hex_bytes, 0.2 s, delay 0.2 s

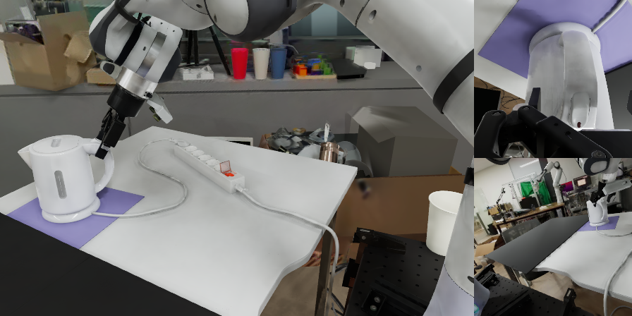R -333 376 861, -53 83 -16, 31 1 -95, 88. Camera 529, 0 42 91, 100 0 0

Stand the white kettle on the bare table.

7FF7FC7F8800800800000
